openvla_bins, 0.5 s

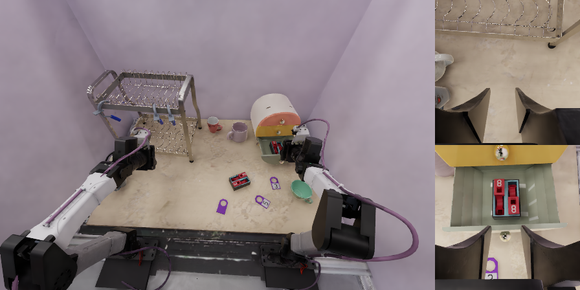R 334 31 823, -3 -39 92, 100 -2 2, 46. L -300 73 761, 5 -17 98, 100 4 -4, 38. Camera 801, -1 -63 -78

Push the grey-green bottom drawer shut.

128 170 135 143 128 129 126 128 128 128 128 128 128 108
